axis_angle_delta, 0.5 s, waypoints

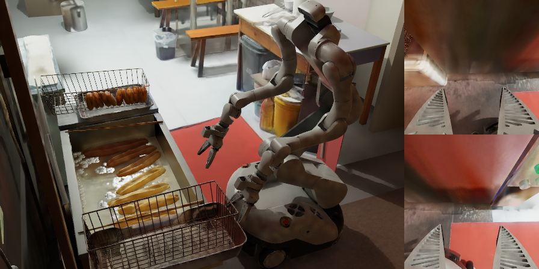R 425 -229 -278, 48 -1 -88, 0 -100 1, 118. L 442 235 -261, 52 0 -85, -1 -100 -1, 119. Base. Camera 1066 1521 1173, -28 -78 -56, -94 34 0

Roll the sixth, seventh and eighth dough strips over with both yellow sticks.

right position: 0.0 0.0 0.0
left position: 0.0 0.0 0.0
base: 1.0 -0.4 0.1
